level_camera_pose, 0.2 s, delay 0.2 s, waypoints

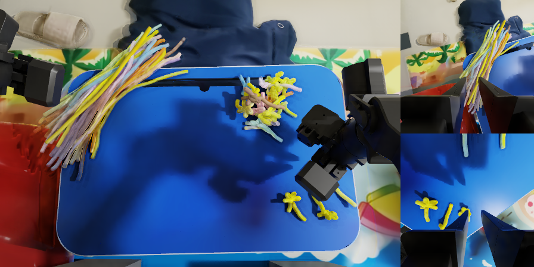R 239 653 133, 0 100 0, 68 0 73, 19. L -285 524 253, 13 89 43, 96 -1 -27, 18. Camera 716, -1 96 27, 100 1 0
R560663283500600500568500573019 L429631313513589543596499473018

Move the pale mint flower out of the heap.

R539667297500600500560500580020 L429631313513589543596499472019
